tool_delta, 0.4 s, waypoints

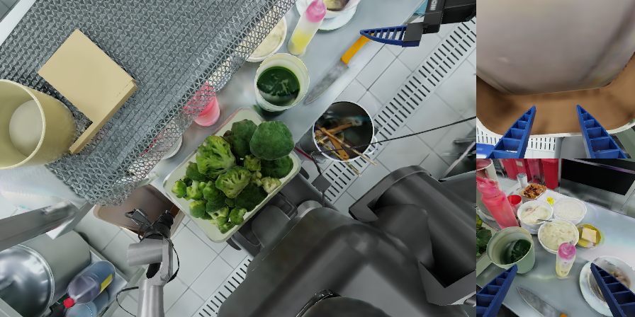R 273 463 290, -80 57 19, 22 -1 98, 102. L -299 974 -270, -18 98 10, 58 3 81, 55. Camera 760, 1 100 -2, 100 -1 0

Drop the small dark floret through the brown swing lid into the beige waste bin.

L509499412500500500501
